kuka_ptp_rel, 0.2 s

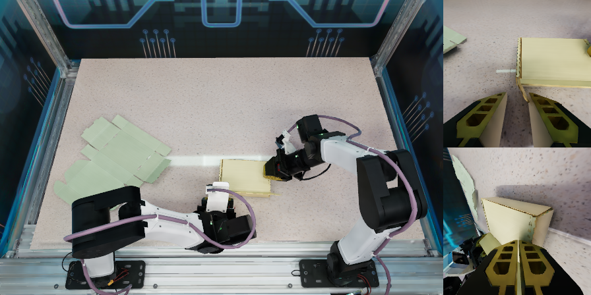R joints 12 96 50 -32 -43 18, 269 -130 52, 0 70 -71, -2 -71 -70, 0. L joints -78 103 47 -13 -51 -65, 195 11 37, 81 -6 -59, -6 -100 1, 32. Camera -163 7 951, 50 -1 -86, -1 -100 0

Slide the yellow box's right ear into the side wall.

R: GRIP(0.1)
L: PTP_REL {A1 -0.09, A2 -0.02, A3 0.11, A4 -0.17, A5 0.05, A6 -0.01}
L: GRIP(31.7)
